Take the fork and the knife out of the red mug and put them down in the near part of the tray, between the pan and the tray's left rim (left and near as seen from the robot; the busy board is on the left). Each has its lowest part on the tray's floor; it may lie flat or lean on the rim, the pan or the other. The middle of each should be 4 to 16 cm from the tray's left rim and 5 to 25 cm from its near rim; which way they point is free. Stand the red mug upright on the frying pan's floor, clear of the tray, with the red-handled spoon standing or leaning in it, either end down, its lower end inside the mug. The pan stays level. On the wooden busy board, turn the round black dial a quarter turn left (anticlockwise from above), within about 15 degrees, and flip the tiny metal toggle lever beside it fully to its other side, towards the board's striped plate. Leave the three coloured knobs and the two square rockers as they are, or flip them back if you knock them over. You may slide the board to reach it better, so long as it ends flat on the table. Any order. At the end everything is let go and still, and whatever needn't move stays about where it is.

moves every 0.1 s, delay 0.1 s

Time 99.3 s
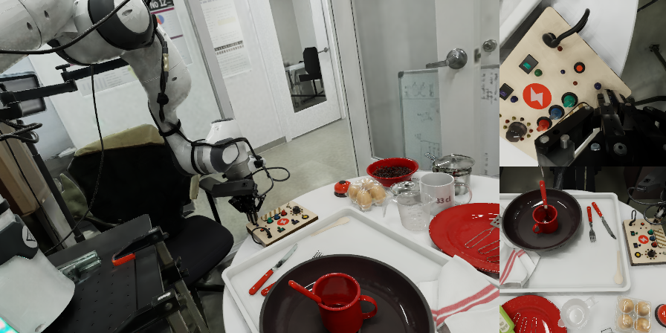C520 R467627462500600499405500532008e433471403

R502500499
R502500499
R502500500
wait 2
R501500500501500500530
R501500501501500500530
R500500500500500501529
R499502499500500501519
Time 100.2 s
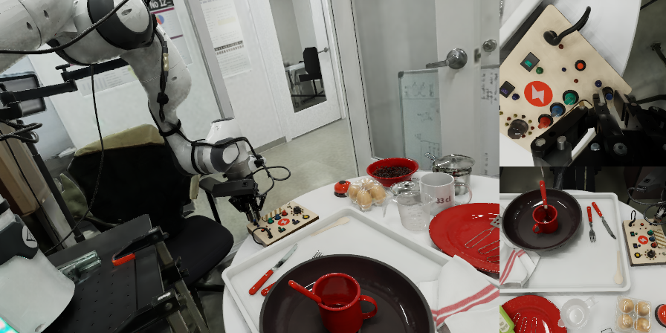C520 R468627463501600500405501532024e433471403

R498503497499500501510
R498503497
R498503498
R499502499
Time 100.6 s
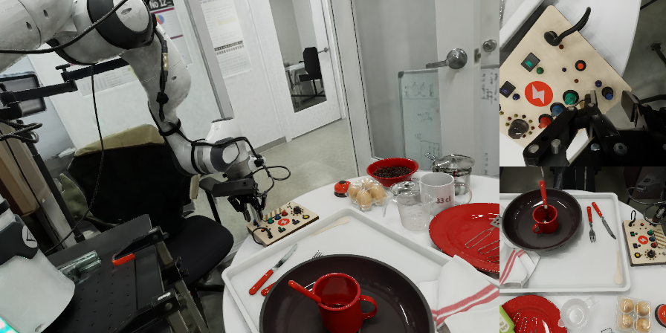C520 R467626462501600500405501533038e433470403

R499502500
R499502500
R499502500
hold
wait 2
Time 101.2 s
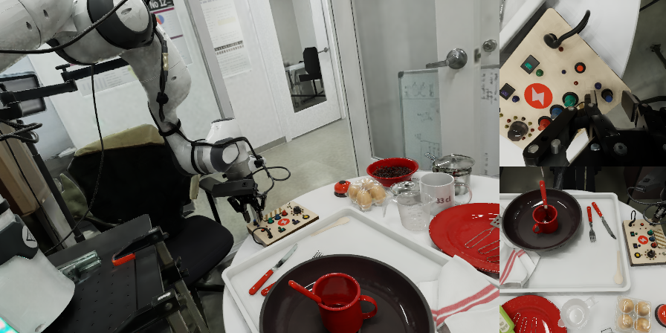C520 R467627462500600499405501533038e433470403

R500501502
R500501502
R500501502
R500501502
R501501502
R501501502
R501501502
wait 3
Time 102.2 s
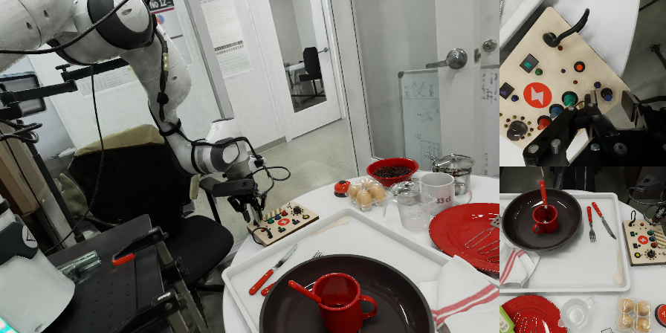C520 R467627462500600499405500533038e433471403

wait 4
R500487499
R500474499
R505468502500503500500
R510464503500507500500
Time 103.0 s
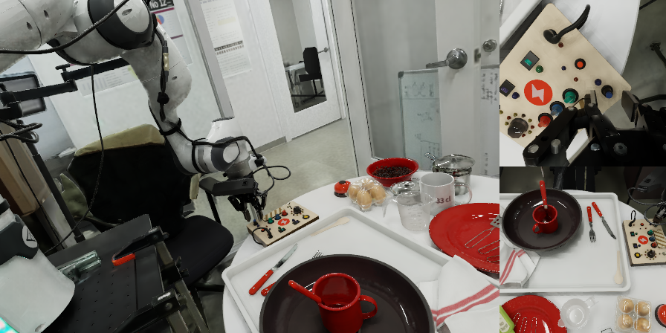C520 R468625464500600500406500533038e433470402

R520472505499514501490
R528481507499520501490
R536490511499525500485
R541497515499527499493
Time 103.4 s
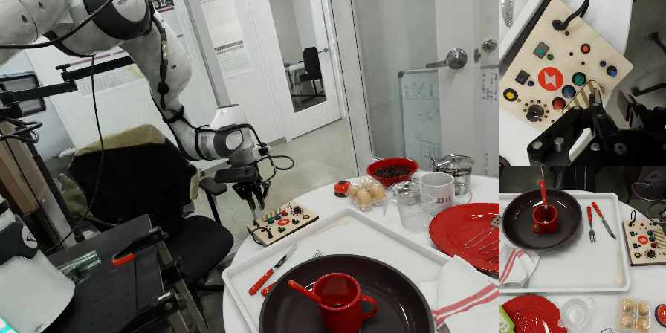C520 R474618467499600500411499545027e434467401

R543503519499527498488
R543507522499527498493
R544510524499528498488
R545510525499528498493
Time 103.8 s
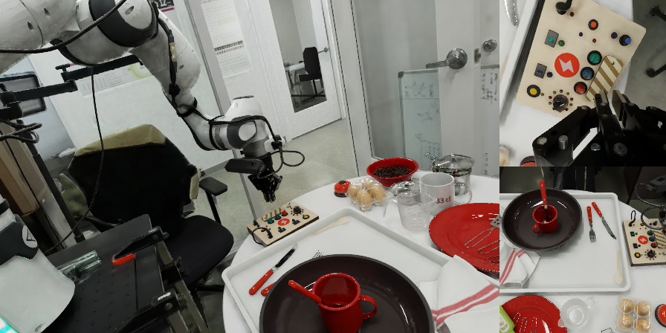C520 R486617471498600500426498567014e436472401

R544510525499527498488
R540510523499524498493
R534509520500519497495
R525513516500514497500
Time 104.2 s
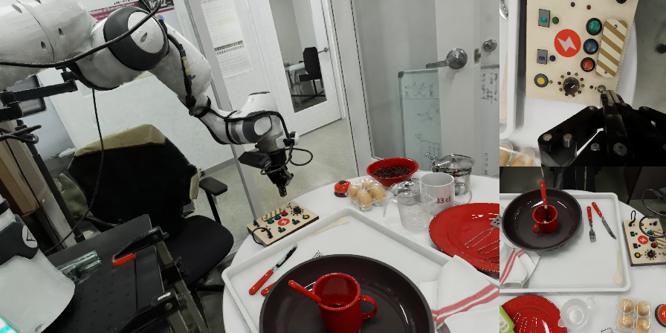C520 R497618477497600500445499583001e437484401

R518516512500510497500
R512518509499507497500
R508518507499504497499
R506516505500503497499
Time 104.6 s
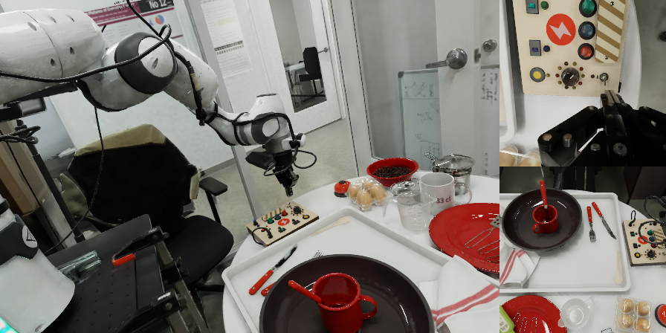C520 R501621479497600500452499588001e438494399

R506511504500502497499
R506509503499502497499
R506507502499502498499
R506508502499502497499
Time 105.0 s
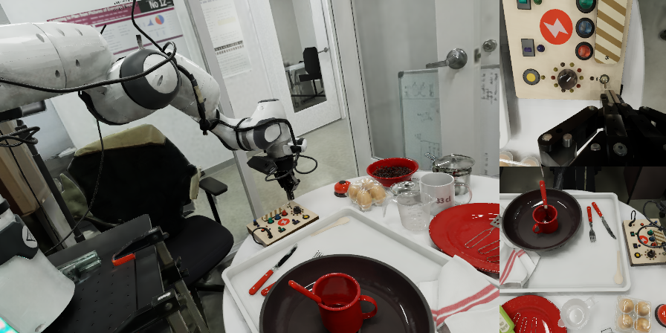C520 R501625480497600500453499588001e438501397

R505509502499502497499
R505507501499502497499
R505505501499502497499
R505502501499502497499
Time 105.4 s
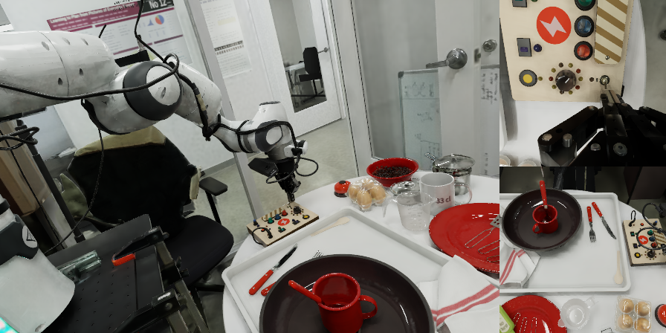C520 R501627480497600500453498588001e438506396

R505500500499502497499
R504500500499502497499
R504500500498502497499
R503500500498501497499
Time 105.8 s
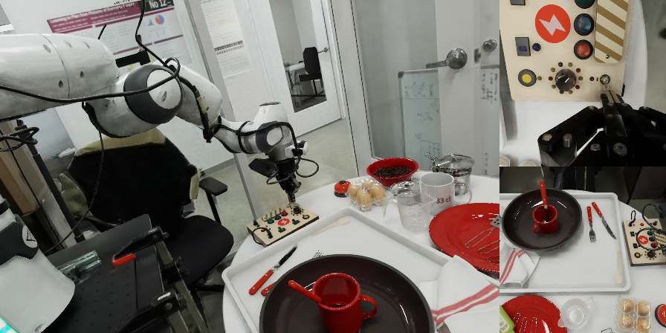C520 R502628480497600501454498589001e438507395

Re499502499
hold
hold
hold
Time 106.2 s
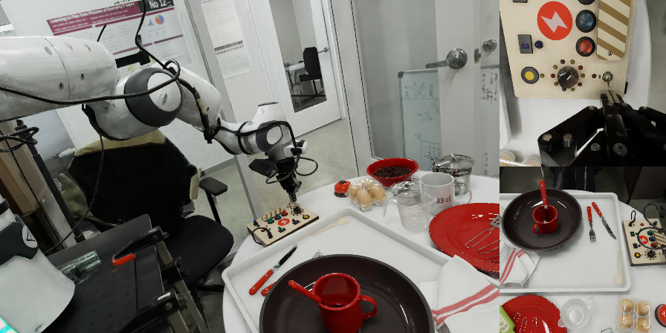C520 R503628480500600499455501589001e437508395

hold
hold
hold
hold
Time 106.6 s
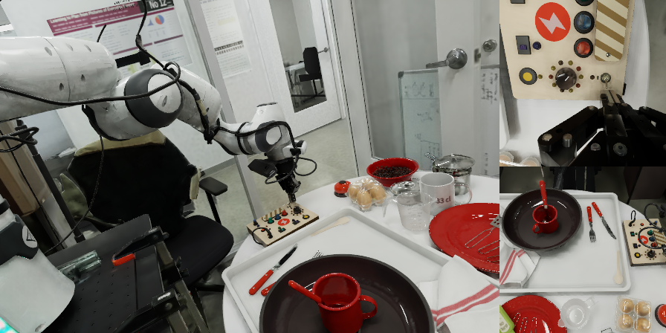C520 R502628480500600499454501589001e437509395

hold
hold
hold
hold
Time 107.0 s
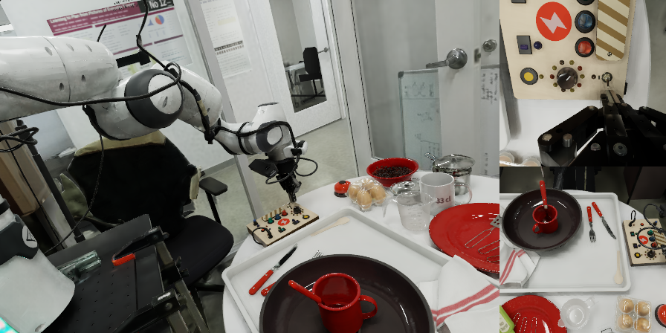C520 R503628480500600499455501589001e438508395

hold
R498499499
R496499498
R494499497
R493499496
R492498495
R491498494
R490497493
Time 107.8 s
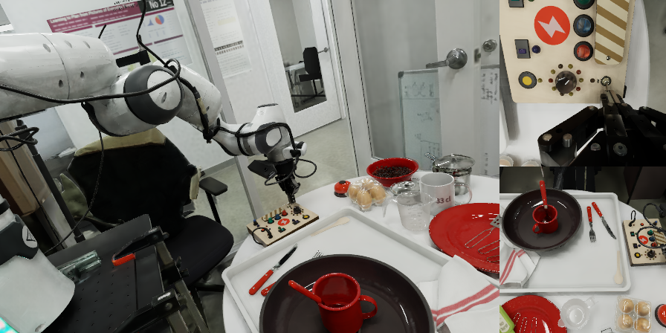C520 R501629480500600500455500589001e438506396

R489497492
R490497493
R491497493
R493498494
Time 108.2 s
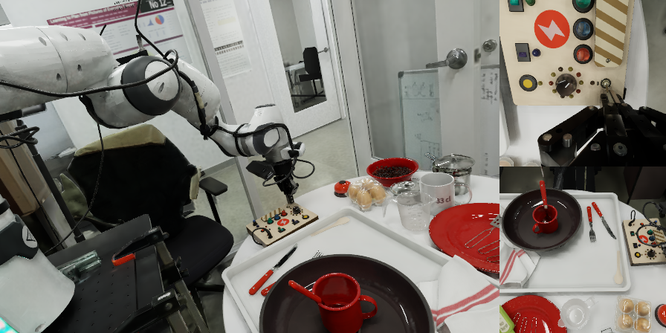C520 R500628479500600500455500589001e438503397

R495498495
R497498496
R498497496
R497499495
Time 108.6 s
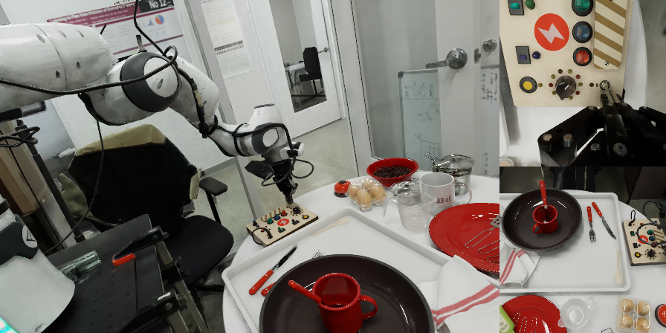C520 R500628480500600500455500589001e437501398

R495502492
R495505491
R496507492
R498505495
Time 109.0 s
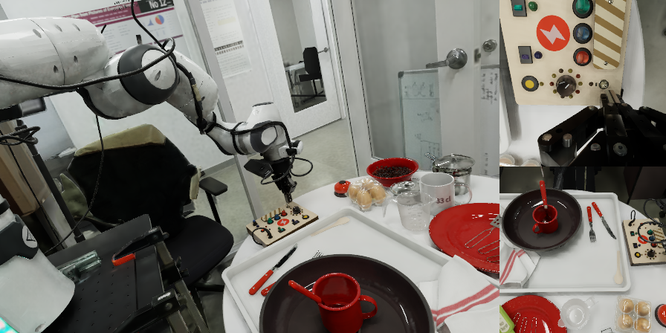C520 R499627479500600499454501589001e437498399

R500503498
hold
hold
hold
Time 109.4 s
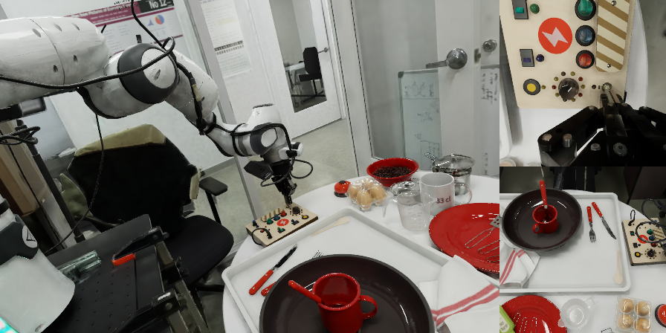C520 R499628478500600499455500589001e437498399

hold
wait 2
R501490501500500500522
R502480501500500500522
R503473496500500500535
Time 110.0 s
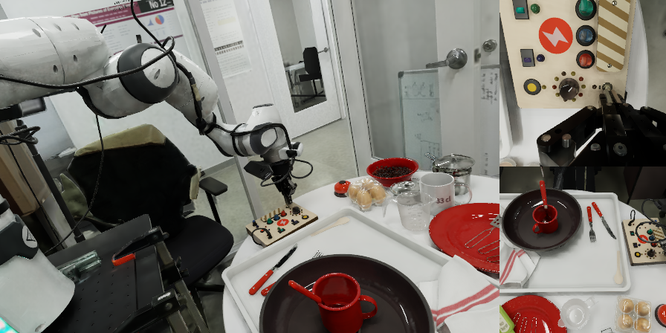C520 R499627478500600499454501589008e437497399

R504470490500500500525
R506477476500500501515
R506485467500499501505
R504492467
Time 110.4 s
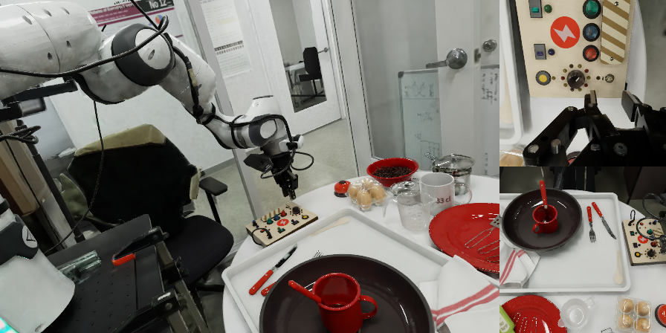C520 R501621476500600499454501589038e438489400

R503497470
R501500476
R499499486
R497503494
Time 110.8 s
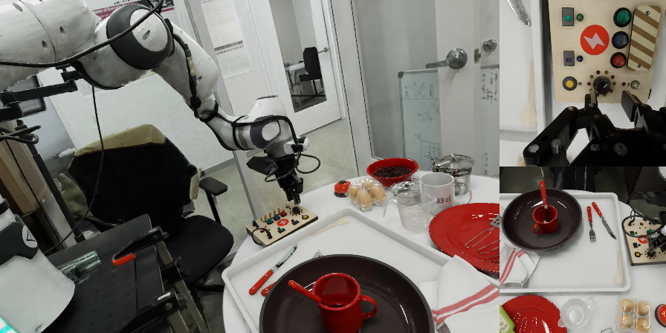C520 R503621466500600497454502589038e440483399

R497506500
R498505503
R499507505
R499509506503500500500
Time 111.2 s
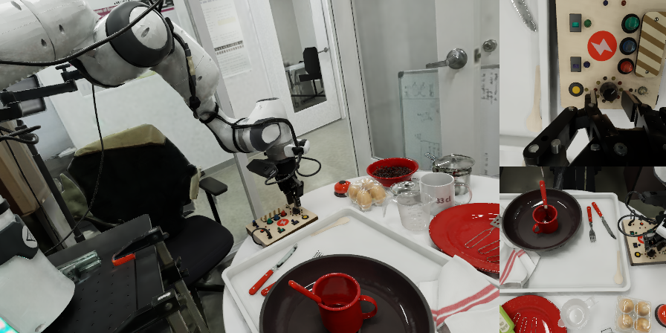C520 R502622464499600497454503589038e441482399

R500512507503500500500
R500514507503500500500
R501515508504500499500
R502513510504500499500
